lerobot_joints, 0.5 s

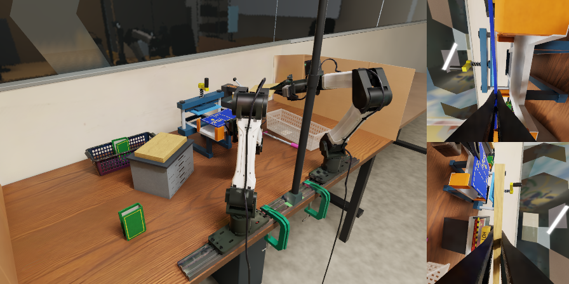R joints -24 60 43 -6 -60 -110, 323 -238 291, 78 59 -21, 17 12 98, 9. L joints -53 105 40 67 -47 88, 365 -12 183, 100 -9 -1, -1 -2 -100, 3. Camera -414 679 646, 69 -55 -47, -62 -78 -1
{"right_j1.pos": -24.1, "right_j2.pos": 60.1, "right_j3.pos": 43.4, "right_j4.pos": -5.9, "right_j5.pos": -60.3, "right_j6.pos": -110.5, "right_grip.pos": 10, "left_j1.pos": -53.2, "left_j2.pos": 104.8, "left_j3.pos": 39.6, "left_j4.pos": 67.3, "left_j5.pos": -46.6, "left_j6.pos": 88.2, "left_grip.pos": 3}

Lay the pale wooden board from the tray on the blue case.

{"right_j1.pos": -24.1, "right_j2.pos": 60.1, "right_j3.pos": 43.4, "right_j4.pos": -5.9, "right_j5.pos": -60.3, "right_j6.pos": -110.5, "right_grip.pos": 0, "left_j1.pos": -53.1, "left_j2.pos": 105.3, "left_j3.pos": 38.7, "left_j4.pos": 67.4, "left_j5.pos": -46.4, "left_j6.pos": 88.1, "left_grip.pos": 0}
